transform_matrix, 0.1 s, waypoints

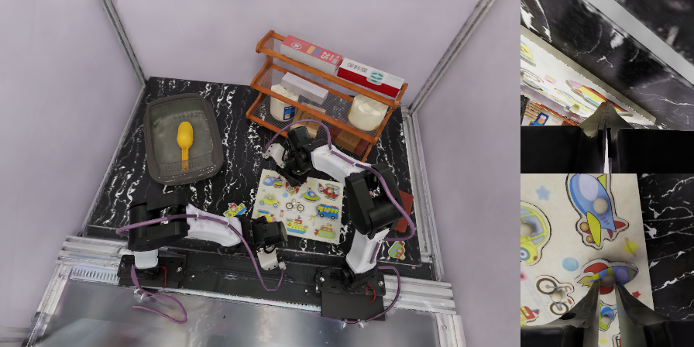R 319 -122 46, 14 35 -93, 94 -34 2, 12. L 174 -29 15, 43 -26 -87, -36 83 -42, 0. Camera -165 -34 975, 48 3 -88, 6 -100 1
right matrix: 0.308 0.941 0.143 0.319 0.874 -0.339 0.349 -0.122 0.376 0.017 -0.926 0.046; gripper: 0.012
left matrix: -0.829 -0.359 0.428 0.174 -0.493 0.831 -0.257 -0.029 -0.264 -0.424 -0.866 0.015; gripper: 0.000

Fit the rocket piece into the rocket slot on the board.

right matrix: 0.302 0.946 0.114 0.317 0.872 -0.323 0.367 -0.122 0.384 -0.011 -0.923 0.034; gripper: 0.000
left matrix: -0.846 -0.394 0.360 0.161 -0.485 0.849 -0.212 -0.011 -0.222 -0.353 -0.909 -0.007
